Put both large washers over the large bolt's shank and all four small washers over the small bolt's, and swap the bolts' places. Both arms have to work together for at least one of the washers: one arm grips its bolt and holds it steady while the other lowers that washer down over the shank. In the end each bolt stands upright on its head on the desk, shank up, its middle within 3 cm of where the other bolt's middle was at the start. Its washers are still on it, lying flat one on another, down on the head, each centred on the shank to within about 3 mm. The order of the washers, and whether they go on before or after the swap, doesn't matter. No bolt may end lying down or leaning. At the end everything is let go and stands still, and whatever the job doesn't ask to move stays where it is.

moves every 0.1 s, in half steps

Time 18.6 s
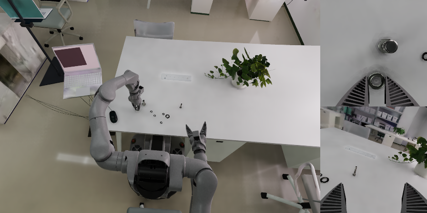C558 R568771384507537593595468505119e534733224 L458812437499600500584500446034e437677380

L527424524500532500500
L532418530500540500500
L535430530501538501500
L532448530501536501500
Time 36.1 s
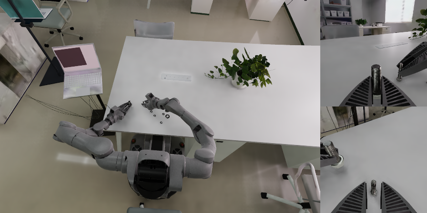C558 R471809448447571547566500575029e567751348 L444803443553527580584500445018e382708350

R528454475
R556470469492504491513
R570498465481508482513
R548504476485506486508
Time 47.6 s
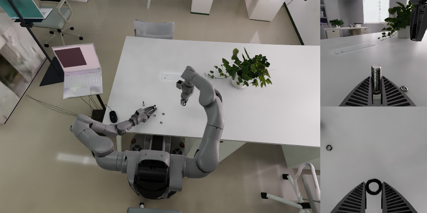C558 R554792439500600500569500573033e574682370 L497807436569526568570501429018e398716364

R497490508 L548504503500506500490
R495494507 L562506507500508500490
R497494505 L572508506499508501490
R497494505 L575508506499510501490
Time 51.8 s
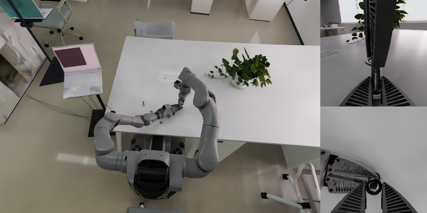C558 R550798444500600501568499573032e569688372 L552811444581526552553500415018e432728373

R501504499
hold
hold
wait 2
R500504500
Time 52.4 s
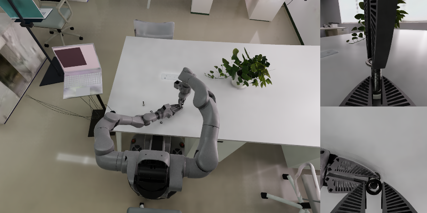C558 R550799443500600501568500573032e569688372 L552811444581526552553500415018e432728373

R500506500
R500506500
R501504501
R500504503
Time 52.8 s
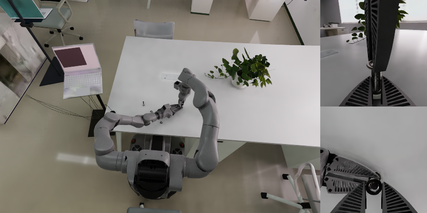C558 R551800443500600501568500573032e569689372 L552811444581526552553500415018e432728373

R500504503
R500504500
R500504500
R499504501
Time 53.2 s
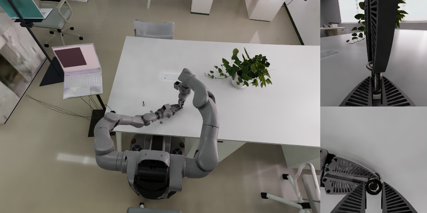C558 R551800443500600501568499573032e569690372 L552811444581526552553500415018e432728373

R497506500
R499504501
R499504501
hold
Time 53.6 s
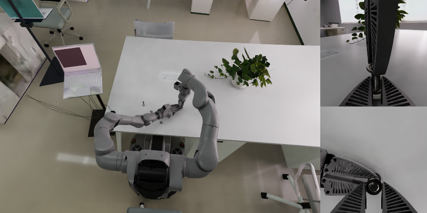C558 R551801443500600501568499573032e569691372 L552811444581526552553500415018e432728373

hold
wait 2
R500508500
R500514500
R499518499
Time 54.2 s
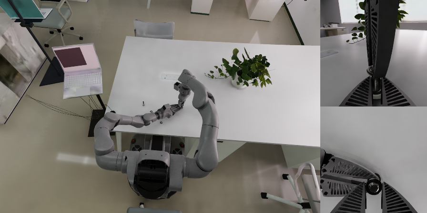C558 R551803443500600501568499573032e568692372 L552811444581526552553500415018e432728373

R497518500
R497512500499500501514
R496504501499500501511
R500502500500500500507
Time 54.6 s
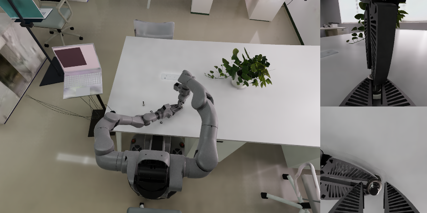C558 R551805444500600500568500573042e568694372 L552811444581526552553500415018e432728373

hold
hold
hold
R499486499
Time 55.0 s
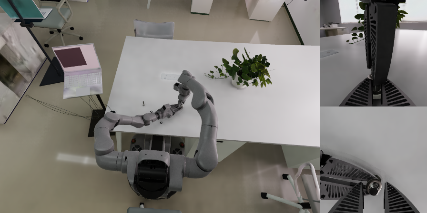C558 R551805443500600500568500574043e568693372 L552811444581526552553500415018e432728373

R499472499
R500466500 L500500500500502500540
R500468500 L500500500500502500540
R501472499 L501500501500500500537
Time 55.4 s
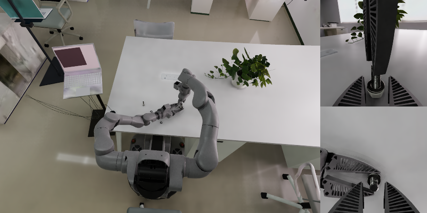C558 R551800443500600501567499574043e569690372 L552812443582527551553500415053e432728373

R500474497 L501498501500500500511
R503476495501502501500 L496496498
R506478492501504501500 L492492497
R508478488501506504500 L485488492
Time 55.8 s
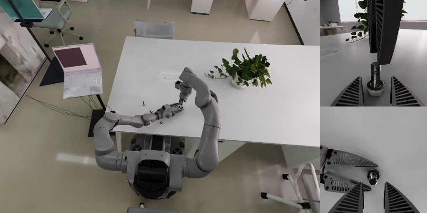C558 R553797442500600501568499573043e572686371 L550812442582527551553500415059e430728373

R508480485502506506500 L481486490
R512480481504508504500 L477484486
R515478478504508504500 L474480486
R528474465505512506500 L470480481497500505467
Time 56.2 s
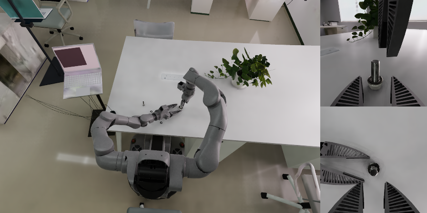C558 R556795438498600504572499570043e581681367 L546810439581529551553499415051e425724373

R538472453508514509500 L464482478492500512467
R543470449508516509500 L467486481491500516484
R538472456509514510500 L472488487489498518505
R527476468507510507500 L481492490492498515500
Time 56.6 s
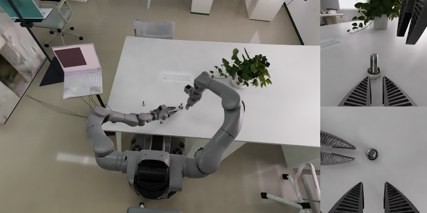C558 R565791428494599509578499563043e597675357 L540810434577541549554499416025e417715375

R520482474504508507500 L488492492495500512500e479470500
R512486484502506506500 L490494495497500508500e483482499
R509490486503506503500 L492496497497500505500
R503492492 L491498492494500508500
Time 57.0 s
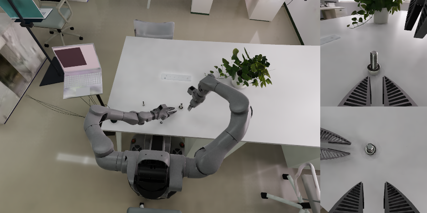C558 R568790425493599511580499560043e603674352 L538810433574548547554499416025e415709375

R502494493 L488498489492500512500
R499494496 L476498479486498523500
R499496499 L462500469478498533500
R499496499 L457496461473500542500
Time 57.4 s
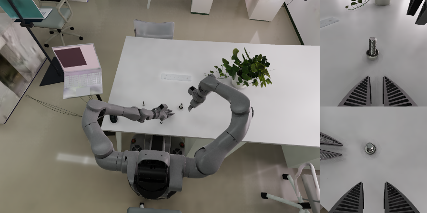C558 R568789425493599512580499560043e603674351 L531813427562567540556498417025e415699377

R497496497 L453492462472498546500
R497496497 L460488461475500544500e543426513
L460494461475502541500e556444512
L457504463475500541500
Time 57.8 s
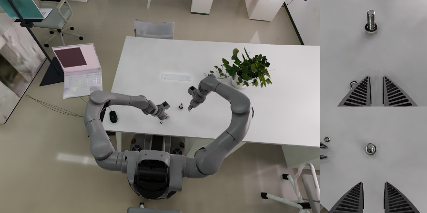C558 R568789425492599512580499559043e603674351 L521813417537589524558498419025e424685379

L458500468476500540500
L466496471478500538500
L466496474479500537500
L474498477483500529500e584494498
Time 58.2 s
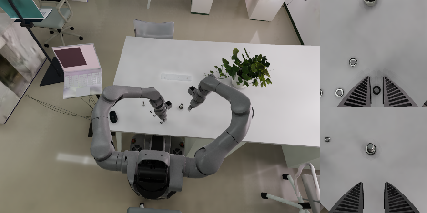C558 R567789425492599512580499559043e603674351 L512814411513599509560499420025e442678380

L478502482486500523500e570504497
L485506486489500518500
L491506490492500512500
L495506491494500508500
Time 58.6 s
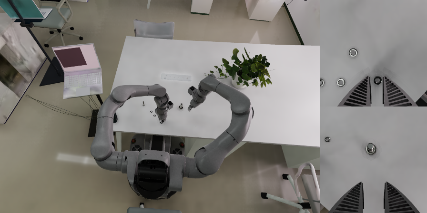C558 R568789425492599512581499559043e603674351 L509814408501600502560501420025e452679379

L498504491495500507500
L499502493
hold
hold
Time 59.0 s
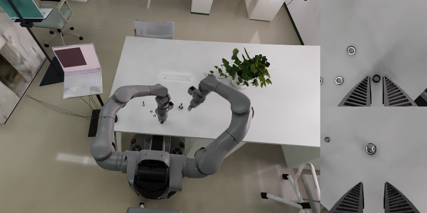C558 R568789425492599512581499559043e603674351 L509815407499600500560501420025e455680379

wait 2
L500506500
L500510500
L500512500
L501508501
L503504503
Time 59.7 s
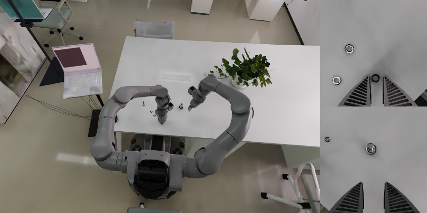C558 R568789425492599512581499559043e603674351 L508817406498600499560501420025e455681379

L504502504
L502504506e507488496
L502504506e509486495
L507496507
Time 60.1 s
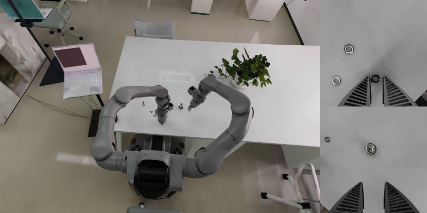C558 R568789425492599512581499559043e603674351 L508817406498600499560501420025e456681379

L500500500500500500500
L500500500
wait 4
L500498500500500500495
L501496499500500500495
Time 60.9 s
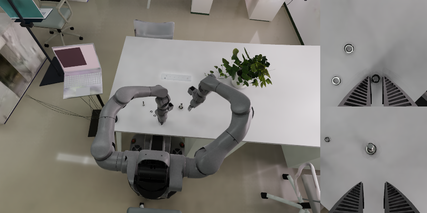C558 R568789425492599512581499559043e603674351 L508817406498600499560501420022e456681379

L500496500500500500504
L501498499500500500506
hold
hold
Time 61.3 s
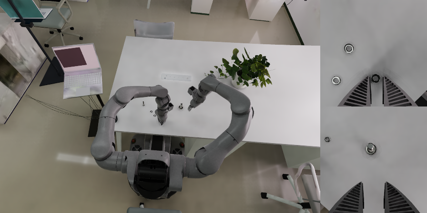C558 R568789425492599512581499559043e603674351 L508817406498600499560501420025e455681379

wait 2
L503490503
L502482506503500497500
L501486504
L501496504e499488499
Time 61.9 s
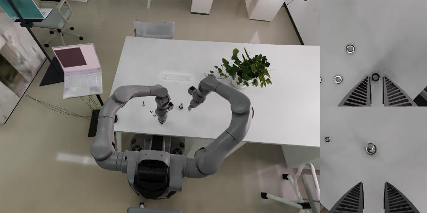C558 R568789425492599512581499559043e603674351 L508815406499600500560501420025e454679379

Le506492498
hold
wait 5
L500506500
L501510501
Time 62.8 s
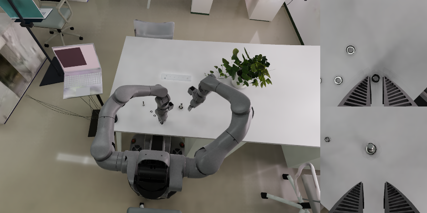C558 R568789425492599512581499559043e603674351 L509815406499600500560501420025e455679379

L500512503
L498510504
L498506504
L498504504
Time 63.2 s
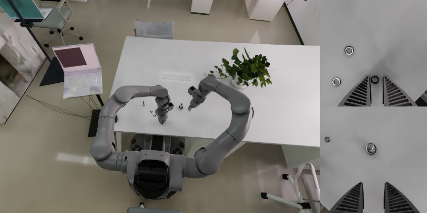C558 R568789425492599512581499559043e603674351 L509817406499600500560500420025e456679379

L497504503e510494496
L497504503e512492495
L504498504
hold
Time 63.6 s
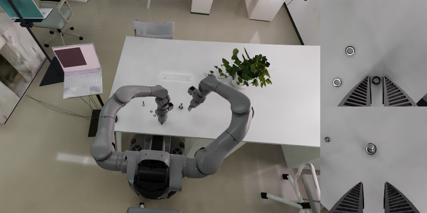C558 R568789425492599512581499559043e603674351 L509817407499600501560501420025e457679378

L499504499
L497506500
L497508500
L500508500
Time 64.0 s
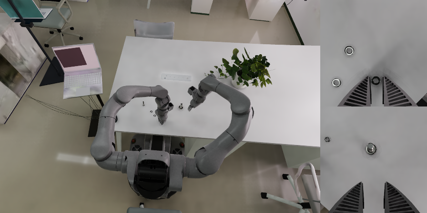C558 R568789425492599512581499559043e603674351 L509818407499600500560501420025e457679378

L500506500
L500504503
L498504504
L497504503
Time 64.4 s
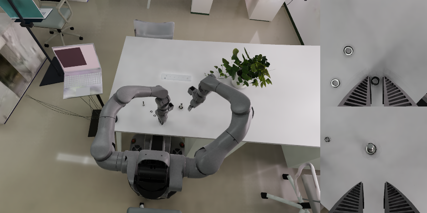C558 R568789425492599511581499559043e603674351 L509818406499600500560501420025e457679378

L497504503
L497504503
L500504503
L500504503
L497504503
L497504503
L497504503
L500504503
L500504503
L497502503
L497500503
L498500504500500500495
L499502501500500500495
L499502501500500500495
hold
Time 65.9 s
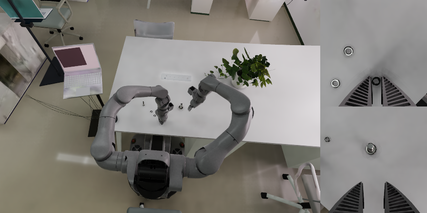C558 R568789425492599511581499559043e603674351 L509818407500600500560500420019e457679378

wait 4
L499502501
L499504501
L499504501500500500495
L499504501500500500495
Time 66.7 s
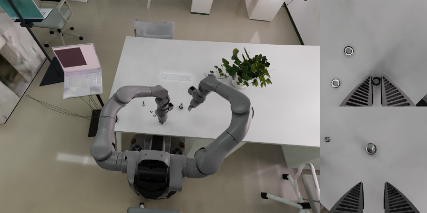C558 R568789425492599511581499559043e603674351 L509818407499600500560500420017e457679378

L499504501500500500495
L499504501500500500495
L499504501500500500495
L500504500500500500508
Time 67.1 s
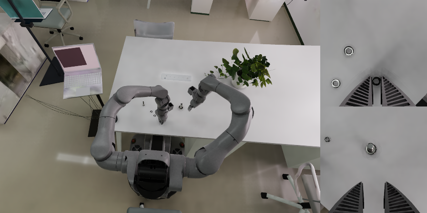C558 R568789425492599511581499559043e603674351 L509818407499600500560500420017e457679378

hold
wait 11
L497490503
L496476504
L485466516
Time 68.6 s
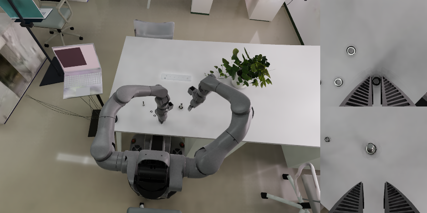C558 R568789425492599511581499559043e603674351 L508816407499600500560500420017e456677378

L474462528500502500500
L456450550
L444438563500502500500
L433430572500502500500
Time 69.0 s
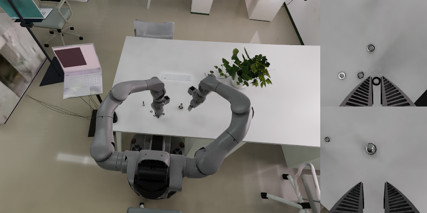C558 R568789425492599511581499559043e603674351 L500806417500600500558500418017e452673378

L430430575500502500500e486456491
L427448578501502501500e499466490
L430458586503504500500
L434478582
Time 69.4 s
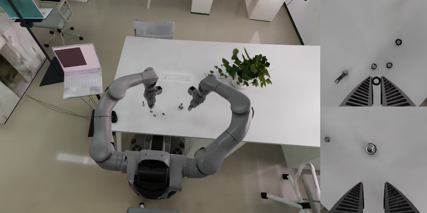C558 R568789425492599511581499559043e603674351 L484797432499600500556500417017e451668377

L433492581501502499500
L445500570
L457506557501504499500
L472512541
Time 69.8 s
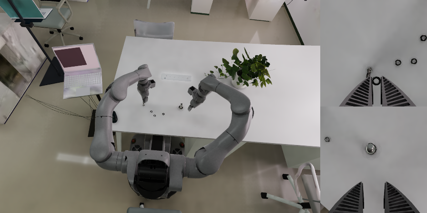C558 R568789425492599511581499559043e603674351 L473797445499600501554501416017e453672378

L480514529e521528503
L494518514
L505518506
L509516498
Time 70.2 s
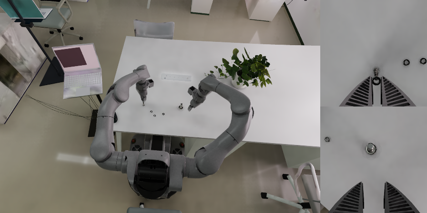C558 R568789425492599511581499559043e603674351 L470800448499600501554502416017e455675378

L504514499
L504508499
L504504499
L504500499
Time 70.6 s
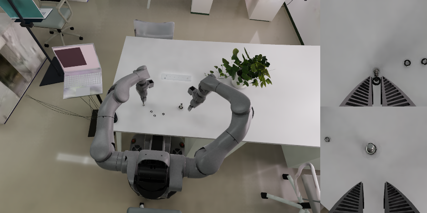C558 R568789425492599511581499559043e603674351 L470802448499600501554502416017e455676378

L504500499
L504502499
L504502499
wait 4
L497500500
L497502500
L497504500
L497506500
L497506500
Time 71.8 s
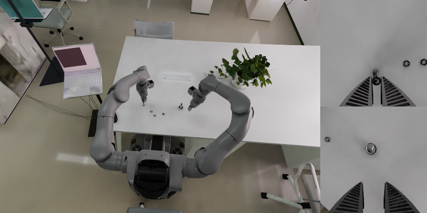C558 R568789425492599511581500559043e603674351 L471802448499600501554501416017e455677378

L497506500
L497504503
L497504503
L499506501
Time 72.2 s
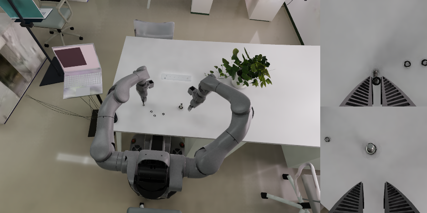C558 R568789425492599511581500559043e603674351 L471803448500600501554501416017e455677378

L497508500
L499506499
L497506497
L497506497
L497506497
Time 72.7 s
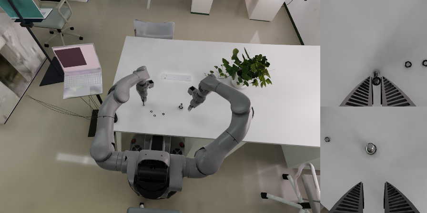C558 R568789425492599511581500559043e603674351 L471803449500600501554501416017e455677378

L497506497
L499506496
L497506497
L497506497
L497506497
L497504497
L499504496
L497506497
L497506497
L497500497
L499496496
L497492497
L497488497
L496490498
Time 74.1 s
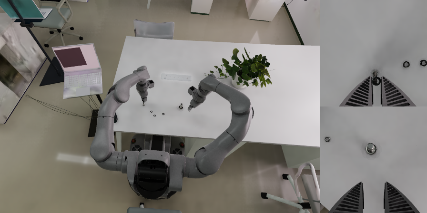C558 R568789425492599511581500559043e603674351 L471802448500600501553501415017e455677378

L494496500
L494498500
L494498500
L494498500
L494498500
L494500500
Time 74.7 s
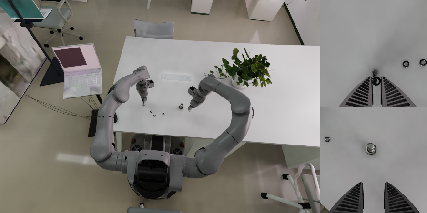C558 R568789425492599511581500559043e603674351 L471802448500600501554501416017e455676378

L496500501
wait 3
L496502501
L493504501
L496504501
hold
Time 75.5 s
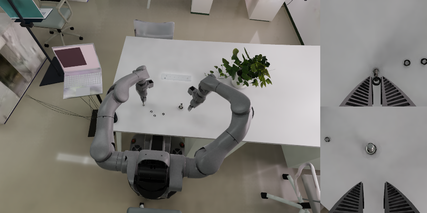C558 R568789425492599511581500559043e603674351 L470802448499600501554501416017e455676378

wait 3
L500504500
L500504500
L500504500
L501504499
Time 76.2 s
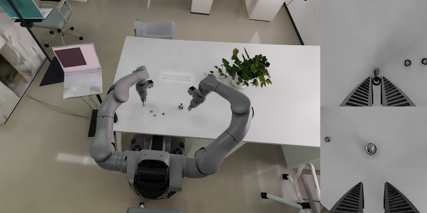C558 R568789425492599511581500559043e603674351 L470802448499600501554501416017e455677378

L501506499
L501506499
L503506500
L503506500
